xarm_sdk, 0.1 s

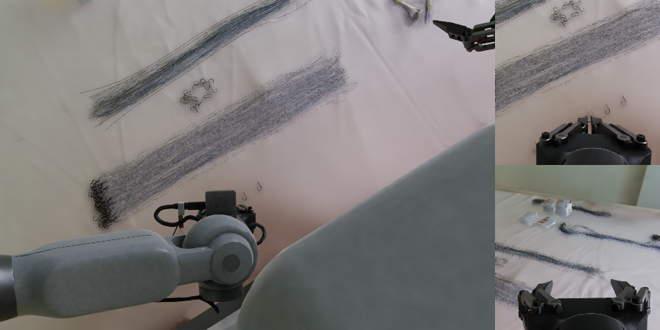R 299 -454 226, 76 29 -58, 37 -93 1, 89. L 234 -14 22, 30 -17 -94, -48 -88 0, 7. Camera 116 17 1091, 15 -9 -98, -52 -85 0
right.set_servo_cartesian([299.0, -454.3, 226.1, 178.8, -54.5, 22.5])
right.set_gripper_position(850)
left.set_servo_cartesian([233.5, -13.8, 22.4, 180.0, -20.3, -28.5])
left.set_gripper_position(69)

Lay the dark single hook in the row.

left.set_servo_cartesian([232.3, -14.1, 16.3, 180.0, -20.3, -26.5])
left.set_gripper_position(46)
